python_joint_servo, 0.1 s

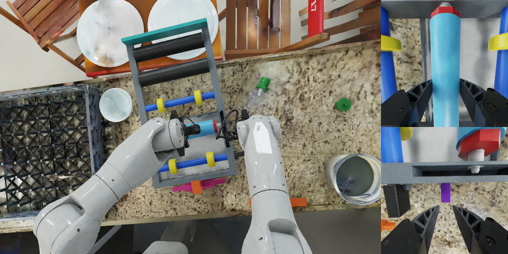R joints -140 69 95 -84 63 -8 48, 458 -281 72, -2 7 -100, 98 20 0, 30. L joints 147 101 -125 -70 -104 41 -40, 454 -62 90, 1 -8 -100, -98 -20 0, 52. Camera 476 -204 1101, 0 12 -99, 1 -99 -12
right.servo_j([-2.443, 1.203, 1.660, -1.471, 1.102, -0.142, 0.841])
right.gripper.move(0.030)
left.servo_j([2.569, 1.764, -2.182, -1.214, -1.810, 0.714, -0.693])
left.gripper.move(0.052)

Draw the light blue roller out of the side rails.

right.servo_j([-2.324, 1.207, 1.647, -1.537, 1.015, -0.213, 0.853])
right.gripper.move(0.040)
left.gripper.move(0.011)
